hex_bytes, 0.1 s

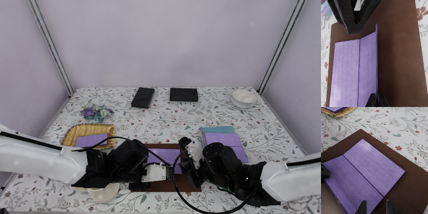R 74 522 317, -57 56 60, 72 0 69, 20. L -27 542 293, 57 74 37, -4 47 -88, 1. Camera 578, -1 64 77, 100 1 0

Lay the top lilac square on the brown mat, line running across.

7FA7F380A7F97FF7FFD25800800800800800800FFF
